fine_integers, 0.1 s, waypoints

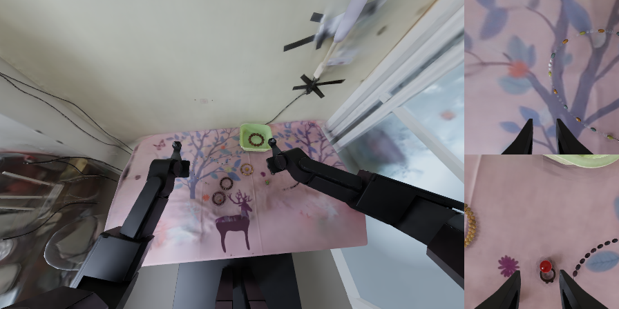R 475 -166 57, 26 9 -96, 34 -94 0, 33. L 451 239 73, 37 0 -93, -2 -100 -1, 20. Base. Camera 218 25 612, 50 0 -87, 0 -100 0
47459,-16572,5705,-30175,-5325,-4324,3287,45100,23878,7290,-30820,262,-5972,1990,0,0,0

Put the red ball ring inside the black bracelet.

47156,-17342,4319,-30245,-5222,-4142,3322,45058,23848,7326,-30810,269,-6033,2112,0,0,-7
